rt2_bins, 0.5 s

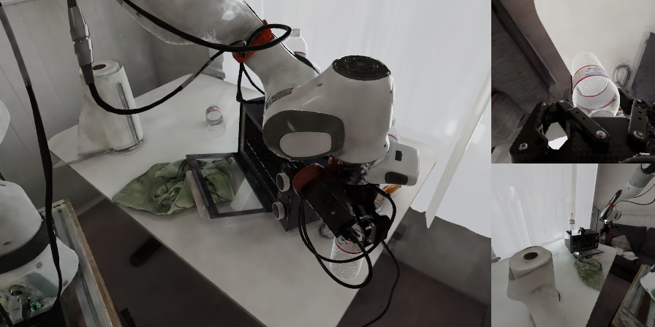R 536 -353 137, 14 -3 -99, 23 97 0, 73. Camera 155 -573 634, 42 66 -62, 81 -58 -6

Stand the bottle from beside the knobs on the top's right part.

0 128 128 129 128 128 128 191
